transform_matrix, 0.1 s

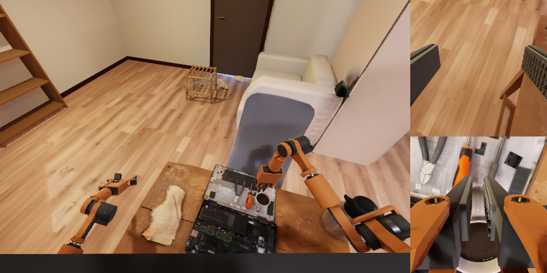R 483 -265 146, 10 1 -100, -8 -100 -2, 10. L 560 401 131, 75 2 -66, 1 -100 -1, 73. Base. Camera 55 1 928, 71 0 -70, 0 -100 0
right matrix: 0.993 -0.075 0.095 0.483 -0.076 -0.997 0.009 -0.265 0.094 -0.016 -0.995 0.146; gripper: 0.010
left matrix: 0.659 0.012 0.752 0.560 -0.001 -1.000 0.016 0.401 0.752 -0.011 -0.659 0.131; gripper: 0.073
base: 0.000 0.000 0.000

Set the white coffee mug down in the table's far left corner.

right matrix: 0.958 -0.281 0.053 0.487 -0.282 -0.959 0.006 -0.210 0.050 -0.021 -0.999 0.144; gripper: 0.000
left matrix: 0.658 0.014 0.753 0.560 0.000 -1.000 0.018 0.401 0.753 -0.012 -0.658 0.131
